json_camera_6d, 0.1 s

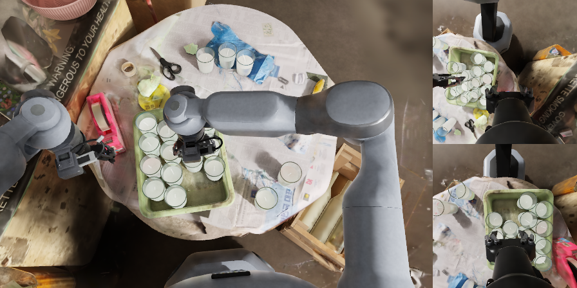R -64 34 976, 0 35 94, -99 15 -5, 78. L -320 63 860, 0 36 93, -94 32 -12, 77. Camera 1038, 0 -35 -94
{"right": {"position": [-0.064, 0.034, 0.976], "rotation": [0.158, 0.924, -0.349, -0.987, 0.148, -0.054], "gripper": 0.078}, "left": {"position": [-0.320, 0.063, 0.860], "rotation": [0.345, 0.877, -0.334, -0.939, 0.322, -0.124], "gripper": 0.077}}

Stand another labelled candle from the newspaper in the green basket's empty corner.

{"right": {"position": [-0.020, 0.034, 0.957], "rotation": [0.087, 0.932, -0.351, -0.996, 0.082, -0.029], "gripper": 0.077}, "left": {"position": [-0.320, 0.063, 0.860], "rotation": [0.345, 0.877, -0.333, -0.939, 0.322, -0.124], "gripper": 0.077}}
